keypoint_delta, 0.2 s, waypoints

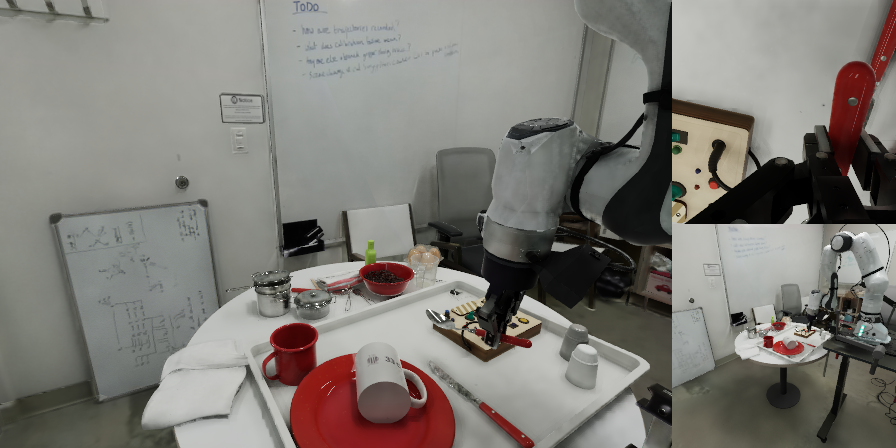R 255 326 474, 1 99 15, -77 10 -63, 15. Camera 445, -1 26 97, 100 3 0

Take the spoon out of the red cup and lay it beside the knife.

R533529475470502489489495512
